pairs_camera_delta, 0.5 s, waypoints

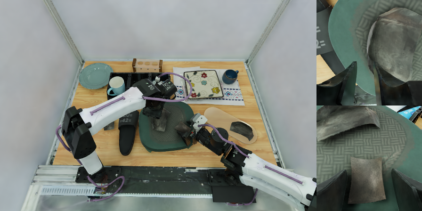R 119 101 771, -70 -46 55, 68 -67 30, 63. L -28 42 774, 0 15 99, 95 31 -5, 26. Camera 856, -1 -51 -86

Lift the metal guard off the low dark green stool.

R: position x=-2 y=+2 z=+0 rotation rx=+2.2 ry=-2.8 rz=+0.3 grip=+1 | L: position x=+3 y=+4 z=+19 rotation rx=+0.2 ry=+0.1 rz=-0.8 grip=+1
